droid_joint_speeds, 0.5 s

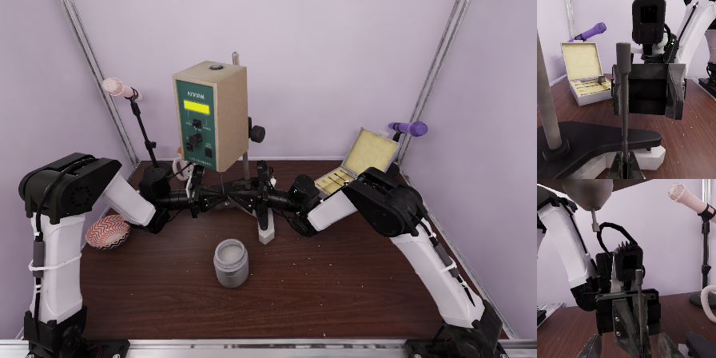R joints 44 141 82 78 -41 17, 352 88 177, 7 97 23, 100 -6 -7, 44. L joints -17 122 49 74 67 -4, 364 126 142, 10 -99 1, -99 -10 4, 3. Camera -166 -3 641, 77 0 -63, 0 -100 0

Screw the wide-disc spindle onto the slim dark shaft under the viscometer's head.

[0.26, -0.34, -0.64, 0.18, 0.50, -0.12, 0.52, -0.01, 0.04, 0.07, 0.01, 0.16, 0.01, 1.00]
